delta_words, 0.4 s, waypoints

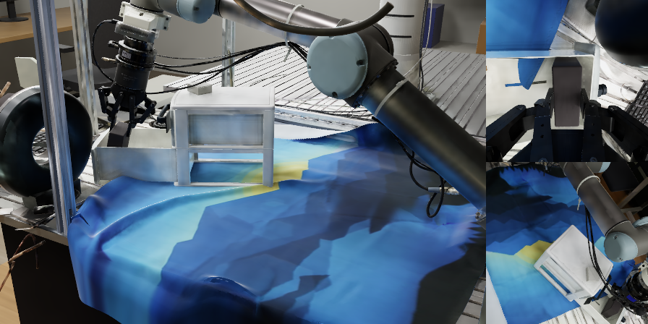R -293 443 1308, -27 96 1, -96 -27 4, 36. Camera 564, 0 37 93, 100 -1 0

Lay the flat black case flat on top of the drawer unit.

R right 3 up 12 away 1 tipleft 1 close 36
